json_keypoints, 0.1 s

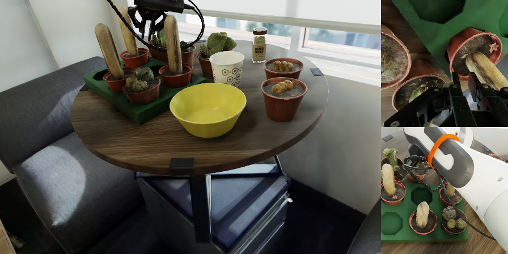R 718 170 123, -10 41 -91, -81 49 32, 18. Camera 229 -578 379, 52 62 -59, 71 -70 -11
{"arm": {"points": [730.3, 121.1, 232.0, 733.2, 161.0, 117.2, 702.3, 179.9, 129.4]}}

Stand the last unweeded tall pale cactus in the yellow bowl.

{"arm": {"points": [733.4, 117.9, 226.0, 735.2, 152.7, 109.5, 704.6, 172.9, 121.5]}}
